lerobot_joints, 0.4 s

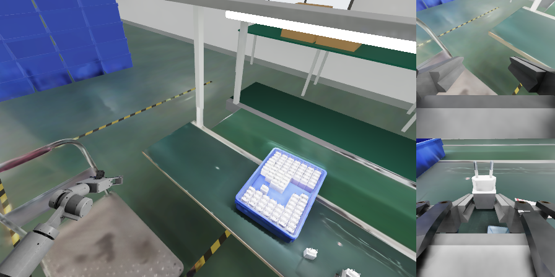R joints 73 -93 -107 -65 -78 59 128, 306 -547 27, 66 -56 -50, -65 -76 -1, 36. L joints 79 96 -97 -81 12 43 -17, 689 472 161, 74 -1 -67, -1 -100 0, 74. Torso joints 176. Base. Camera 105 -1 956, 74 1 -68, 1 -100 0
{"right_j1.pos": 72.8, "right_j2.pos": -93.5, "right_j3.pos": -107.5, "right_j4.pos": -65.5, "right_j5.pos": -78.3, "right_j6.pos": 59.2, "right_j7.pos": 127.6, "right_grip.pos": 48, "left_j1.pos": 79.1, "left_j2.pos": 96.3, "left_j3.pos": -97.0, "left_j4.pos": -81.5, "left_j5.pos": 11.9, "left_j6.pos": 43.3, "left_j7.pos": -17.1, "left_grip.pos": 100, "t1.pos": 176.0, "forward.pos": 0.0, "left.pos": 0.0, "turn_left.pos": 0.0}

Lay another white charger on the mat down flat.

{"right_j1.pos": 72.0, "right_j2.pos": -93.4, "right_j3.pos": -107.2, "right_j4.pos": -67.4, "right_j5.pos": -77.9, "right_j6.pos": 59.0, "right_j7.pos": 126.2, "right_grip.pos": 37, "left_j1.pos": 79.1, "left_j2.pos": 96.3, "left_j3.pos": -97.0, "left_j4.pos": -81.5, "left_j5.pos": 11.9, "left_j6.pos": 43.3, "left_j7.pos": -17.1, "left_grip.pos": 100, "t1.pos": 176.0, "forward.pos": -0.1, "left.pos": 0.0, "turn_left.pos": 0.0}
